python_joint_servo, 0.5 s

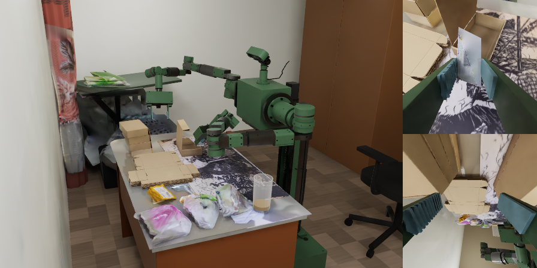R joints 7 27 3 -98 113 77 130, 453 -373 214, 12 47 -88, -99 10 -8, 86. L joints 1 101 9 -114 -46 60 -67, 282 -176 113, 23 -64 -73, -94 -33 0, 35. Camera 944 1676 876, -32 -88 -34, -94 34 0
right.servo_j([0.122, 0.464, 0.058, -1.717, 1.977, 1.341, 2.263])
right.gripper.move(0.086)
left.servo_j([0.021, 1.756, 0.164, -1.982, -0.797, 1.055, -1.178])
left.gripper.move(0.035)

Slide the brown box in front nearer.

left.servo_j([0.034, 1.848, 0.190, -1.827, -0.813, 0.989, -1.146])
left.gripper.move(0.027)
